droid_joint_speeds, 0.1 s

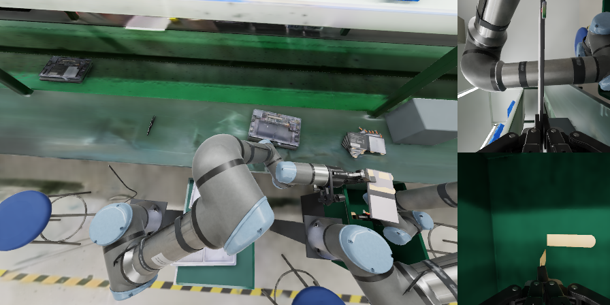R joints -148 -150 -128 -2 97 -59, 105 -749 -285, 0 21 -98, 0 -98 -21, 1. L joints -147 -146 -86 51 57 90, 212 -458 203, 0 -100 -1, 0 1 -100, 6. Camera 59 36 752, 35 2 -93, 9 -100 1

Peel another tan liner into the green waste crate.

[0.00, -0.03, 0.01, 0.02, 0.00, 0.00, 0.81, 0.00, 0.00, 0.00, 0.00, 0.00, 0.00, 1.00]
